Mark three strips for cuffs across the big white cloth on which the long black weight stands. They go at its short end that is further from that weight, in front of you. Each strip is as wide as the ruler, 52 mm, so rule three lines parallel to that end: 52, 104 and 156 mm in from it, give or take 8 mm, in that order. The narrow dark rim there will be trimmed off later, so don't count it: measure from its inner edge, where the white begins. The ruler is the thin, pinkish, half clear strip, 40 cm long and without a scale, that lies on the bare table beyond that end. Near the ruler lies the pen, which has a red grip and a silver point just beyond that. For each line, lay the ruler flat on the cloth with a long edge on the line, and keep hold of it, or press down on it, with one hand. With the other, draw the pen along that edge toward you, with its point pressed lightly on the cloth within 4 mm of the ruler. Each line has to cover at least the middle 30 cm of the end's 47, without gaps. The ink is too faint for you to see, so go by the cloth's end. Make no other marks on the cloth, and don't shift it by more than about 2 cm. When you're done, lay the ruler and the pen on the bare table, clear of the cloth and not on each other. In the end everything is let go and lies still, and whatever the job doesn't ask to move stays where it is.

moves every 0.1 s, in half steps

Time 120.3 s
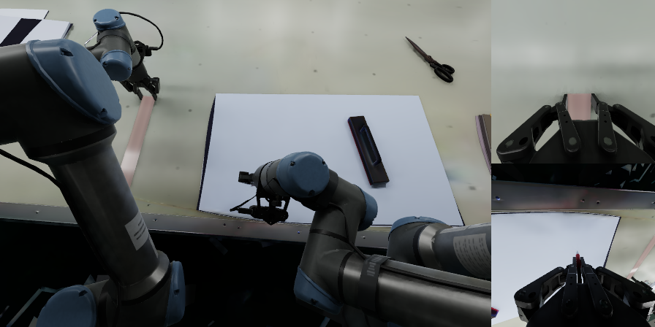C565 R508667312478593531403475505010 L406690406500600500600500495051

hold
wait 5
L500500500500500500537
L500498500500500500537
L500498500500500500537
L500498500500500500524
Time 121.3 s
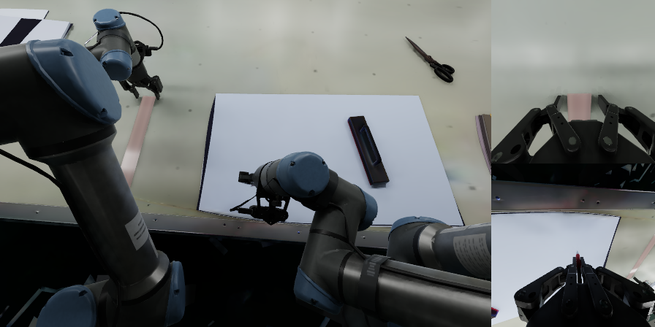C565 R508667312478593531403475505010 L406690406500600500600500495082

L500494500500500500511
L500490500
L500448500
L499408503
L499378503
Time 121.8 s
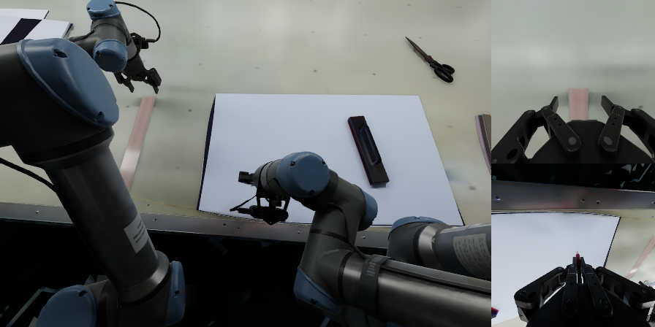C565 R508667312478593531403475505010 L406680406500600499600500495087

L500380500
L500422500
L500464500
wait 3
R493500499498502501490
R472502499490504503490
